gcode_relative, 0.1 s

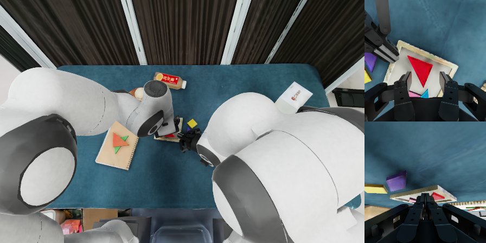R 414 8 28, 50 63 -59, -78 62 0, 1. L 437 78 41, -1 0 -100, -31 95 0, 46. Camera 111 -9 867, 41 2 -91, 2 -100 -1

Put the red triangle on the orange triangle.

T1 G91 G1 X0.0 Y0.0 Z0.0 A0.0 B0.0 C0.0 S0.0
T2 G91 G1 X0.3 Y-0.3 Z-2.6 A0.0 B0.1 C0.3 S45.8
